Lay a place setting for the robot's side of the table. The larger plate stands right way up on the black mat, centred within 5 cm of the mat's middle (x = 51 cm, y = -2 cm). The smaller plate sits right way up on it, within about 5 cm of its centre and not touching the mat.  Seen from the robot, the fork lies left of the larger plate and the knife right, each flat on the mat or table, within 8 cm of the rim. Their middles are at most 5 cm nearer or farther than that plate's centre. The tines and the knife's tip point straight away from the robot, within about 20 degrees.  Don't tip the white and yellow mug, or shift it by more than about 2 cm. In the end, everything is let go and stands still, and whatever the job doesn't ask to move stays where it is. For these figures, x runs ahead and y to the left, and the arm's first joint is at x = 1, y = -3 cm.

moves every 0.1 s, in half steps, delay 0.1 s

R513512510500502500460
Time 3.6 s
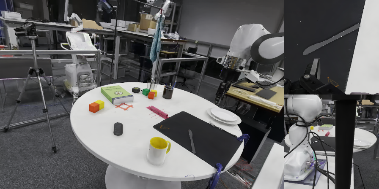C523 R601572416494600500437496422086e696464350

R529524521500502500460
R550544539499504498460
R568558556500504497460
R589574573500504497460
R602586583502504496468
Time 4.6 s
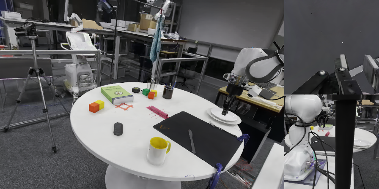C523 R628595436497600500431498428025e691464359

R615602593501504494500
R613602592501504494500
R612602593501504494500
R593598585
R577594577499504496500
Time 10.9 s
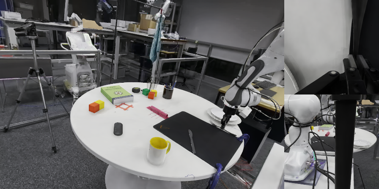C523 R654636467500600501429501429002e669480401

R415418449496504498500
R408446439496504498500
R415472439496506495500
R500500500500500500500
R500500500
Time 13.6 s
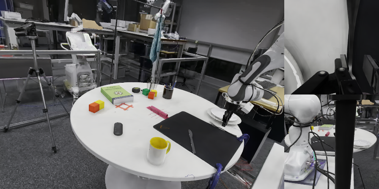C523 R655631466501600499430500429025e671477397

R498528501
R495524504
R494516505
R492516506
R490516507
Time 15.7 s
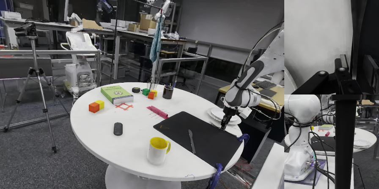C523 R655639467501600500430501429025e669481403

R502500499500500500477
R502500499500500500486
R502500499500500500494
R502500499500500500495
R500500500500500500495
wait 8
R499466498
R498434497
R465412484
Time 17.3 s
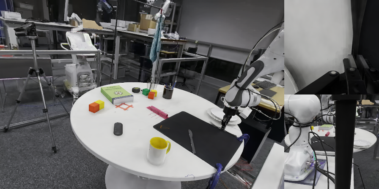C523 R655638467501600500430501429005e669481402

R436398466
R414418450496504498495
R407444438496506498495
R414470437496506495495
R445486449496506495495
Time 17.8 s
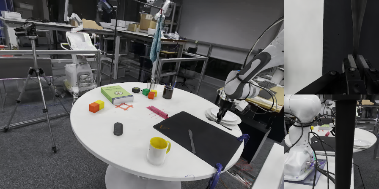C523 R641626464499600501430500428005e669475393

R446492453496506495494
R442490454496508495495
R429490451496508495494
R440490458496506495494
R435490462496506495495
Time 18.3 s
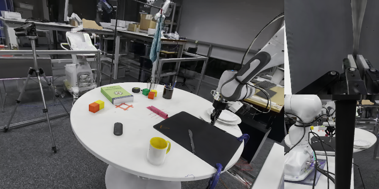C523 R628626457499600501429500430005e665475390

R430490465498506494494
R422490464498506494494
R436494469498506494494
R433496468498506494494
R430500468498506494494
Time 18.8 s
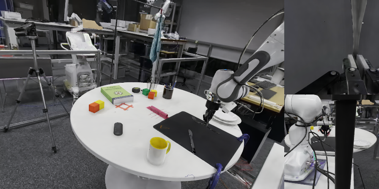C523 R614625450499600500428499430005e661475387

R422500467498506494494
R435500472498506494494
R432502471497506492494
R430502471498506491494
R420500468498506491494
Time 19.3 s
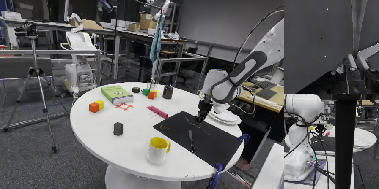C523 R602625445498600500427499431005e657477386

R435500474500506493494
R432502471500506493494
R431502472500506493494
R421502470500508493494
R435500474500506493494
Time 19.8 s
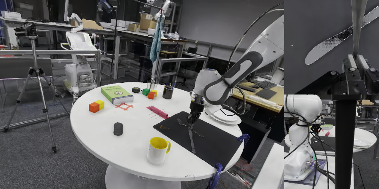C523 R586625439498600500426498433005e651479385

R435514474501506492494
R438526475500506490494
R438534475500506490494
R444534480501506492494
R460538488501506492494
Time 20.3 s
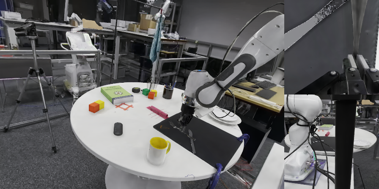C523 R573627433498600499425498434005e645483384

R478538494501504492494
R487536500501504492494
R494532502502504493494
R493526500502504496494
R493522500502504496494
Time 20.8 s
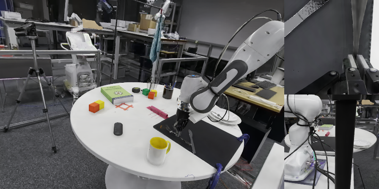C523 R570634432500600498425499434005e640488385

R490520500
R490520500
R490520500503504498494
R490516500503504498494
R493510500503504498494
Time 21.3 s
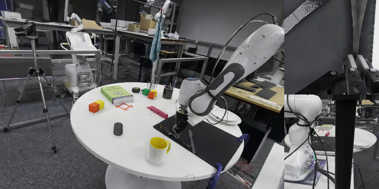C523 R569638432501600498425499434005e638491387

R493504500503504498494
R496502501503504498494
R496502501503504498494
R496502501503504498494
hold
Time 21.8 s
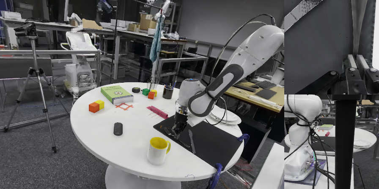C523 R569638432500600498424499435005e637491387

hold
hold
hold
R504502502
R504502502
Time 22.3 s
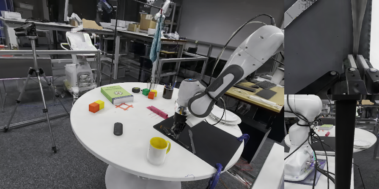C523 R568638432501600499424500435005e637492386

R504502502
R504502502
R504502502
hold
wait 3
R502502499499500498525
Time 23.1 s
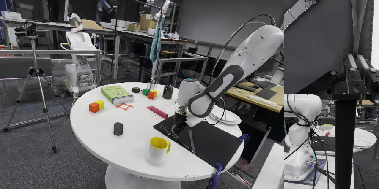C523 R568638432501600500423501436005e637492386

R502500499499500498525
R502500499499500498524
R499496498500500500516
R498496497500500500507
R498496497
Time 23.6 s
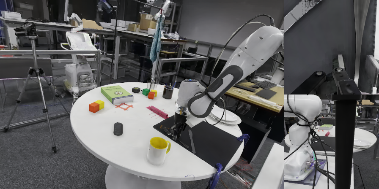C523 R569639432502600500423501436030e636492386

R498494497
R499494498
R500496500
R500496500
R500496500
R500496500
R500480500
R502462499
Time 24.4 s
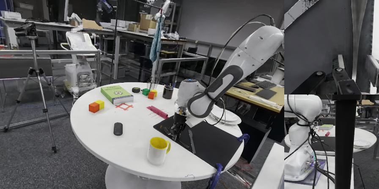C523 R568639432502600500424501436030e636492386

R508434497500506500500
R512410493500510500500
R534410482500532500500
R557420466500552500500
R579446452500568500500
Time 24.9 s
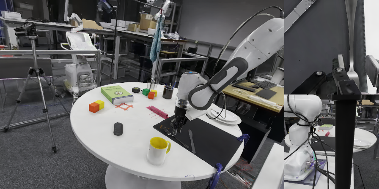C523 R568629433502600500418502443030e640487383

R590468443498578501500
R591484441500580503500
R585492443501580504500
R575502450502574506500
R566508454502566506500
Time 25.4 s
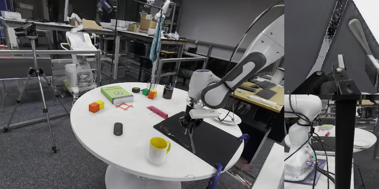C523 R582624426504600499401504488030e648479377

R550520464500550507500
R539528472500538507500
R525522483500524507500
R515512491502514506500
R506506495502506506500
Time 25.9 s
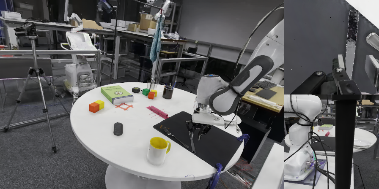C523 R590628420504600498401504515030e649477375

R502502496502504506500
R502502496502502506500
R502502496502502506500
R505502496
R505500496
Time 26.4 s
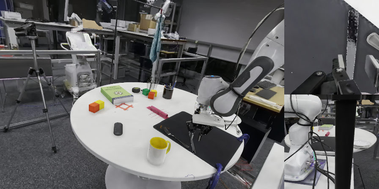C523 R590629420502600499402502518030e649477375

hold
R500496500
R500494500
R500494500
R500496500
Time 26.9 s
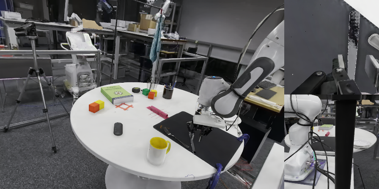C523 R590629420501600499402501518030e649477374

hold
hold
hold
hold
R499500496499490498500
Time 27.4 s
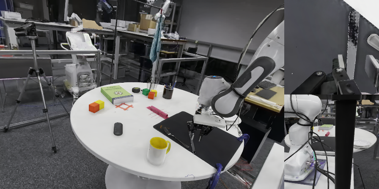C523 R590629420501600499401501517030e650477374

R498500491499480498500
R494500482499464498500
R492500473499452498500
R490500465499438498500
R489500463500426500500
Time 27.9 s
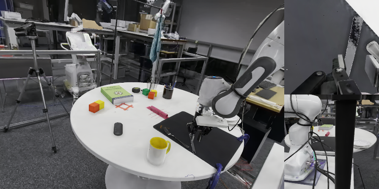C523 R589629418501600499400501499030e650477374

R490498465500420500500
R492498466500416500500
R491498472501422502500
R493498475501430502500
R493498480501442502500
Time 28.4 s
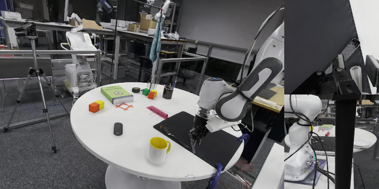C523 R587629410502600498413501451030e651476373

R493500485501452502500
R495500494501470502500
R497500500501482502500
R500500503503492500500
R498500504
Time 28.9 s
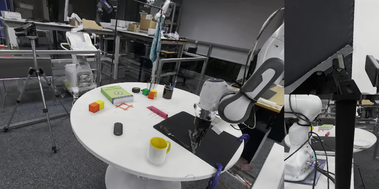C523 R586629407502600498426500432030e651476374

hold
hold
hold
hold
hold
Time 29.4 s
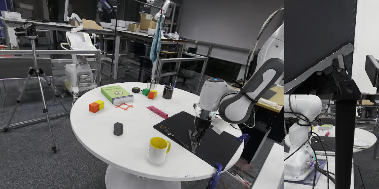C523 R586629407502600499429501430030e651476374

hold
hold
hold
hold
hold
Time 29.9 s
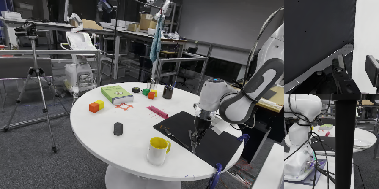C523 R586629407502600500428501431030e652476374

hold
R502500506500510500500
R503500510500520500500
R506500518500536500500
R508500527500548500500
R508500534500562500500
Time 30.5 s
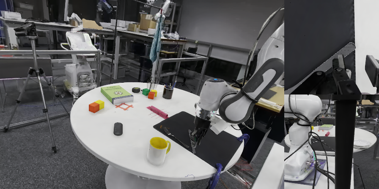C523 R587629408502600500420501440030e652476374

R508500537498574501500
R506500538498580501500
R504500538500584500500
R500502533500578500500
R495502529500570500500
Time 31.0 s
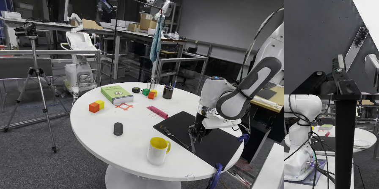C523 R590628416501600500401501483030e652476375

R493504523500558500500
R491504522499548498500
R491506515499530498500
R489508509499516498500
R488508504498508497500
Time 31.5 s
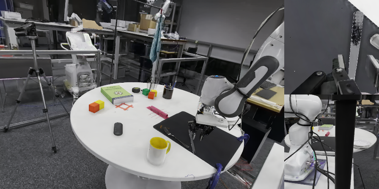C523 R591627420500600500401500515030e652476375

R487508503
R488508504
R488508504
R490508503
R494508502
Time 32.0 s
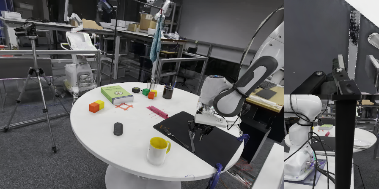C523 R591628420500600500402500518030e651476374

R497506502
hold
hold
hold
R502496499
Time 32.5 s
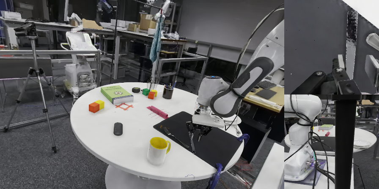C523 R590629420501600499402502518030e649477375

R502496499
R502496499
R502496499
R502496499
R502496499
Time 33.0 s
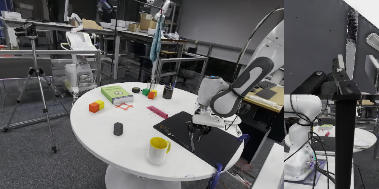C523 R590629420501600499402502517030e649477375

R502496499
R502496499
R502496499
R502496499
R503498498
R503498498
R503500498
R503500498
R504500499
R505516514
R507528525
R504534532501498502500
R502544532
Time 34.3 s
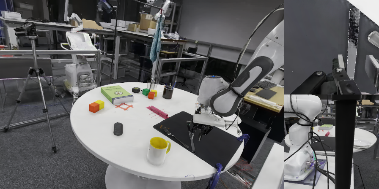C523 R590629421501600499402501518030e649477375

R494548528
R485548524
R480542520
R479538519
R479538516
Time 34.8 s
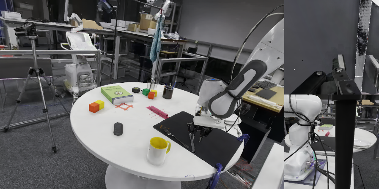C523 R593634424502600498401502517030e647480378

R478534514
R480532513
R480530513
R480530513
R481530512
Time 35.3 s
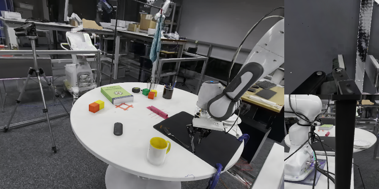C523 R593636424502600498401502517030e645481379

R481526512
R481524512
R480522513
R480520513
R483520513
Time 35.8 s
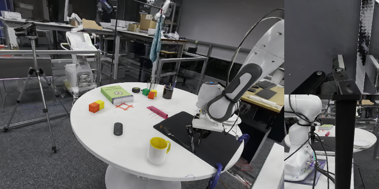C523 R593637424502600498401502517030e644482379

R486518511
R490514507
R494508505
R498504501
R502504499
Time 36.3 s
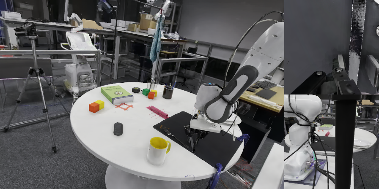C523 R590639426500600499401500517030e642484381

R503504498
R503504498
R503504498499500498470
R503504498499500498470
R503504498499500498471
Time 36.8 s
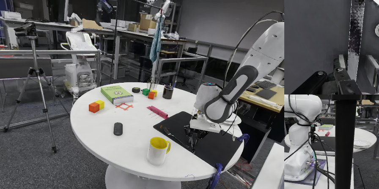C523 R590639426500600499401500517028e642484381

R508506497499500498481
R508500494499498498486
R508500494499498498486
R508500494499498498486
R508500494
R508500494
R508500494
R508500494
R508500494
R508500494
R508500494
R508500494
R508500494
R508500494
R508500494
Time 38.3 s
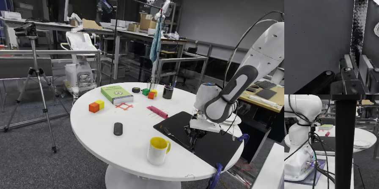C523 R590639427500600500401500516014e643484381

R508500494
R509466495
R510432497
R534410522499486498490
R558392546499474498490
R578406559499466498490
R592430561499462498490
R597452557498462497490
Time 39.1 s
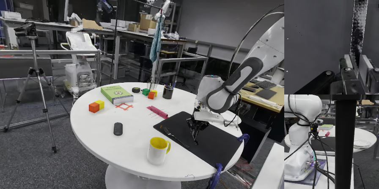C523 R594630435499600500400499504014e649480381

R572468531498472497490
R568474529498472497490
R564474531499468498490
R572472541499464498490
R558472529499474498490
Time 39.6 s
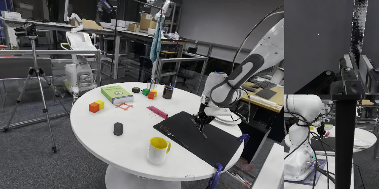C523 R606628446500600500401500485014e655478385

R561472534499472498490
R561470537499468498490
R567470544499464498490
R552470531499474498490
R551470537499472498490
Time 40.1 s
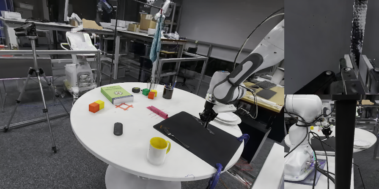C523 R618628456500600500406500467014e658478389

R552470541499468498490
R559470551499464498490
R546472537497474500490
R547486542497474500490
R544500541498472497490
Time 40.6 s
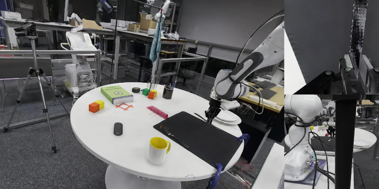C523 R627627464500600501412500452014e662478393

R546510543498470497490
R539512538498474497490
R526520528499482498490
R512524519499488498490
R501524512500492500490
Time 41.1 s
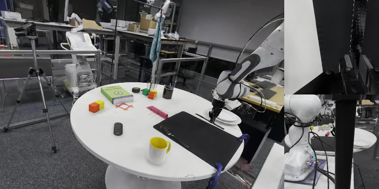C523 R636630471501600500421500439014e664480398

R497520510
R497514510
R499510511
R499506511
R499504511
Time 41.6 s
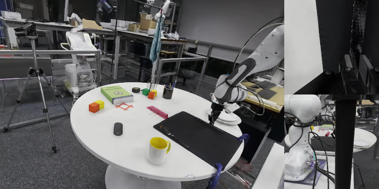C523 R637636472501600499423500437014e662484403

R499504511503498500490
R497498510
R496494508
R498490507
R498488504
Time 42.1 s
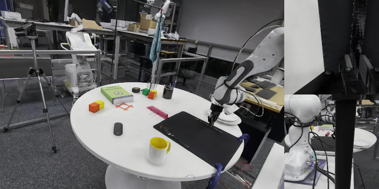C523 R637639473501600499423500436014e661486405

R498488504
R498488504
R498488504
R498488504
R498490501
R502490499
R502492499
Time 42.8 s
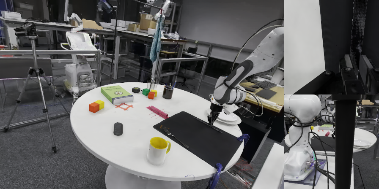C523 R636639474501600500423501436014e661486405

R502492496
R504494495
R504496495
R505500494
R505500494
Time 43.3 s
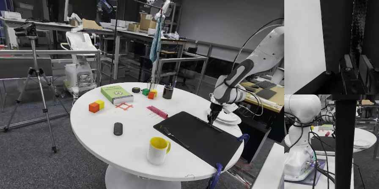C523 R636638474501600500423501436014e662485404

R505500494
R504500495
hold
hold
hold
